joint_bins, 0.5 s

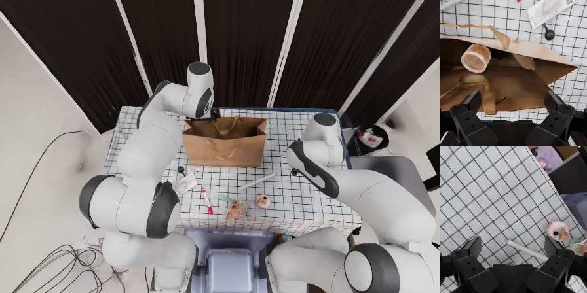R joints 23 -30 -28 -154 -18 123 90, 359 -294 240, -6 -2 -100, -79 61 3, 85. L joints -10 -7 -3 -122 3 120 116, 523 136 338, 9 3 -100, -8 100 3, 85. Camera -95 27 1182, 50 3 -86, 4 -100 -1

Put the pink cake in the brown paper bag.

128 128 128 128 128 128 128 255 135 104 139 104 130 127 138 254
